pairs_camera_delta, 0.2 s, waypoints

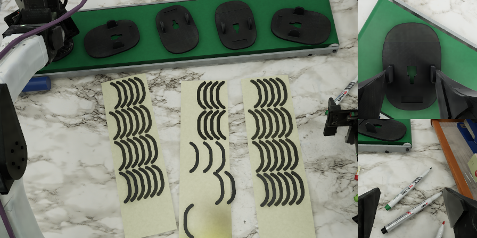R 342 -35 819, 2 -88 48, 98 -7 -17, 87. L -293 -189 969, -37 -33 87, 83 -54 15, 65. Camera 852, -9 -38 -92

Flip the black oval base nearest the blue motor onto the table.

R: position x=-11 y=+0 z=-11 rotation rx=-2.5 ry=+1.5 rz=-4.2 | L: position x=-2 y=-12 z=-31 rotation rx=+0.0 ry=+0.4 rz=-0.1 grip=-15
